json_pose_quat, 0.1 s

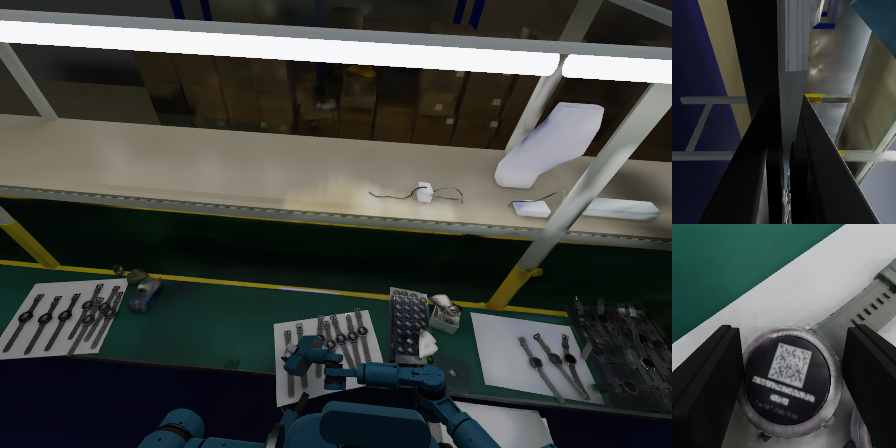R 419 255 33, 28 61 -74, 91 -41 1, 42. L 282 169 1, 93 -37 0, 0 0 100, 2. Camera -73 59 1272, 70 5 -71, 9 -100 3
{"right": {"position": [0.419, 0.255, 0.033], "rotation": [0.193, -0.781, -0.509, -0.305], "gripper": 0.042}, "left": {"position": [0.282, 0.169, 0.001], "rotation": [0.586, 0.586, 0.395, 0.396], "gripper": 0.002}}

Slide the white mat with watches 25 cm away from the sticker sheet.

{"right": {"position": [0.419, 0.254, 0.033], "rotation": [0.192, -0.781, -0.510, -0.304], "gripper": 0.047}, "left": {"gripper": 0.000}}
